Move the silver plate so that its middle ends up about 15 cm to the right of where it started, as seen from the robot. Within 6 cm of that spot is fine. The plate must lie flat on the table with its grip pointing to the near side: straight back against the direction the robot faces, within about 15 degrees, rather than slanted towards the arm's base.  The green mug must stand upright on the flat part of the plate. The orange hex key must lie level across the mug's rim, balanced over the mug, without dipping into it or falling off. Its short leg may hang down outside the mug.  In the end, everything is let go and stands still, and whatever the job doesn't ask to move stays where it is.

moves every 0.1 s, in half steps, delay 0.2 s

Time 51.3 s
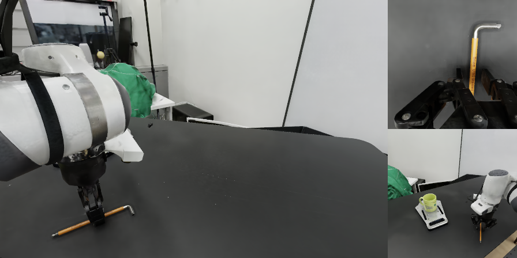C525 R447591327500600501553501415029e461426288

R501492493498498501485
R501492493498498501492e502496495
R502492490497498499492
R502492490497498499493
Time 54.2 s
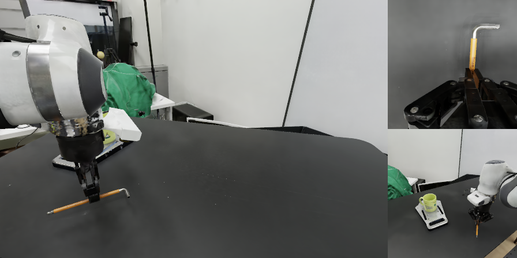C525 R443580334497600500552502415007e458419278

R459426639501498493493
R452444648
R445458656
R441468662
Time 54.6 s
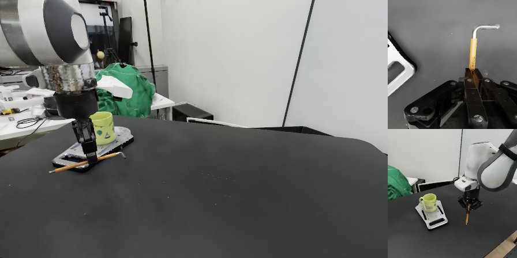C525 R438566350501600501555500417007e450415273

R441476667
R440482671497504503493
R441486673497506503493
R443492677498506501493
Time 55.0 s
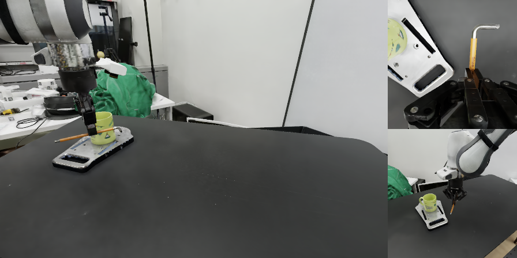C525 R429558371501600502556501417007e453420281

R444496678498506501493
R453504659498506501493
R462512640497508499493
R478520604499508498493
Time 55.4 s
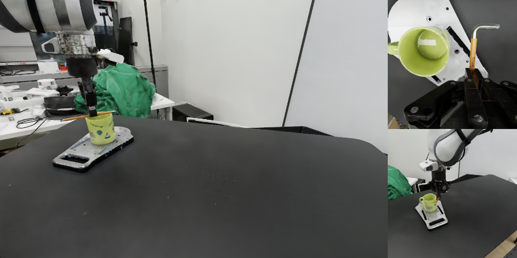C525 R420554393500600501556501417007e456429295

R489526579499508498493
R499524553500508496493
R506518537500508496493
R510510526502506495493
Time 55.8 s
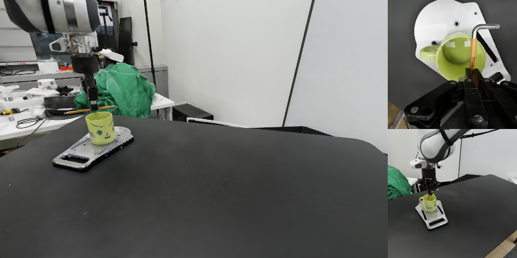C525 R415555406498600500556502417007e455438304

R510506522502506495493
R511504519501506493493
R510504517501506493493
R507506515502506495493
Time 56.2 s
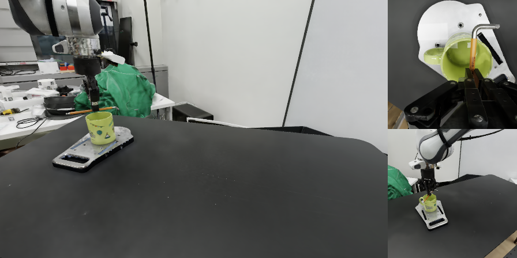C525 R415557408497600500556502417007e455441306

R502506510
R502504505
hold
hold
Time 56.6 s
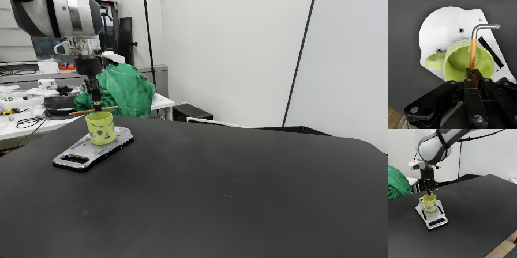C525 R415557410500600501554501416007e455442307

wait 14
R500504500
R501508502
R502514504
R500520504
R500524504
R500526504
R499526507
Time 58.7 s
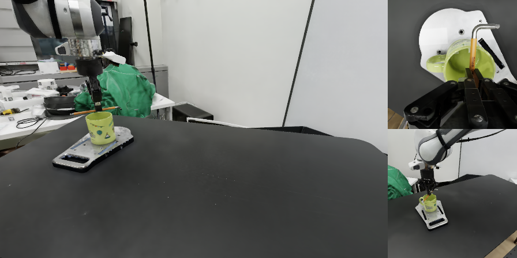C525 R416558410500600501553501415007e455442308

R497526508
R498526510
R496526511
R497526512
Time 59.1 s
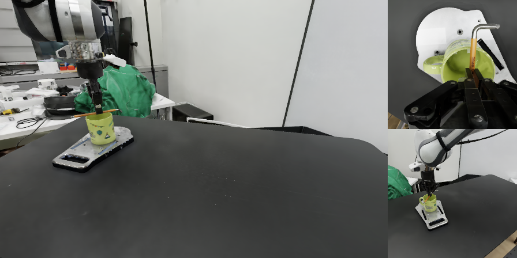C525 R416560409501600500554499416007e455443308

R495526513
R494526516
R494526516
R494526516
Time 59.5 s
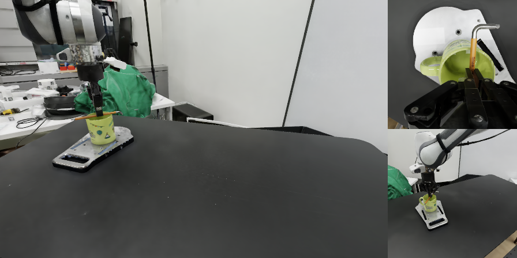C525 R417562409501600499554499416007e455444309

R500500500500500500493
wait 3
R500500500500500500519
R500500500500500500519
R500500500500500500518
R500500500500500500510
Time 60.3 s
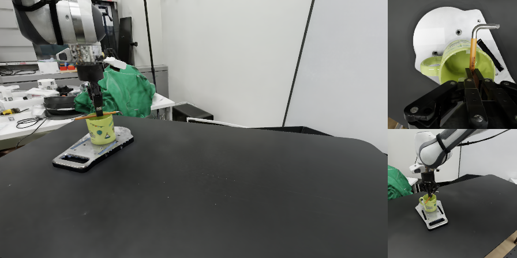C525 R416562409501600499554499416012e455444309

hold
hold
hold
hold
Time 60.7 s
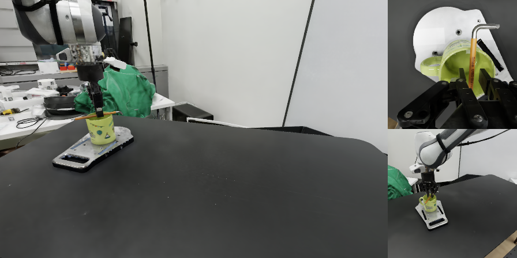C525 R417562409502600499554499416026e455443308

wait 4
R500478500
R500456500
R500414500500500500521
R497382497498500501521
R498358496499500503540
R500350496497498503536
R502372495498498505540
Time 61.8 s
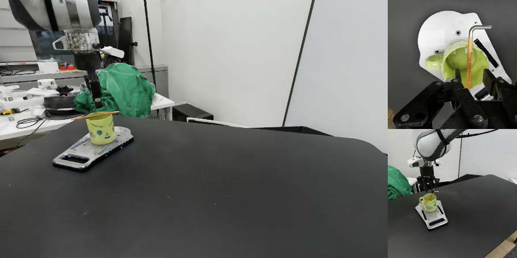C525 R416548410503600500553498415046e453438305

R502396495498498505533
R500440496498496505525
R498474496496496506516
R498494496496496506507
